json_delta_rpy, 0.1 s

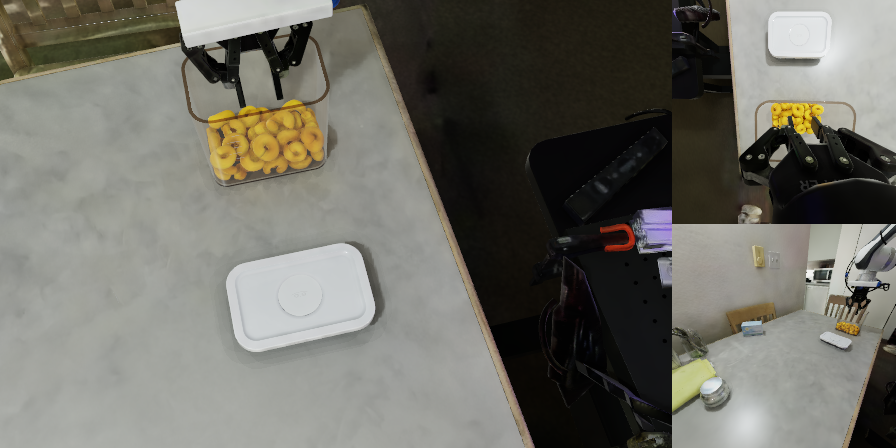R 503 -346 141, -1 23 -97, 100 -3 -2, 38. Camera 554 161 819, -12 -43 -90, -96 27 0

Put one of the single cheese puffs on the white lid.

{"arm": {"position": {"x": -0.4, "y": 1.2, "z": -6.1}, "grip": 0.42}}
